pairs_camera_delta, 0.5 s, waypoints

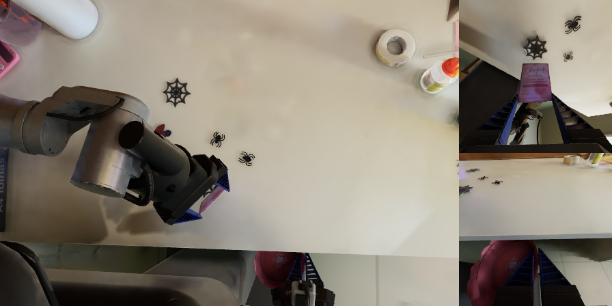R 158 218 862, 8 -80 59, 99 0 -15, 11. L -33 88 735, 38 33 87, 71 -70 -4, 70. Camera 842, -15 -7 -99

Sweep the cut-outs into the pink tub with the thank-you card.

R: position x=+3 y=-2 z=+0 rotation rx=+0.2 ry=+0.0 rz=+0.0 grip=-11 | L: position x=-46 y=-48 z=+26 rotation rx=+0.4 ry=+0.0 rz=-0.5 grip=-40
